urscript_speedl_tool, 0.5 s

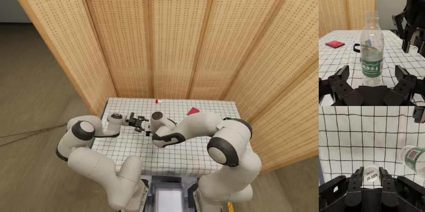R -10 1022 470, 0 100 -1, 6 1 100, 29. L -97 1027 597, 96 25 -9, -10 0 -100, 85. Camera 1153, 0 79 62, 100 0 0

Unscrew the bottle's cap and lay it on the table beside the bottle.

speedl(in_tool([-0.001, -0.001, 0.119, 0.00, 0.00, 0.00]), a=5) # right
rq_move(255) # right
speedl(in_tool([0.002, 0.001, -0.030, 0.00, 0.00, 0.00]), a=5) # left
rq_move(0) # left
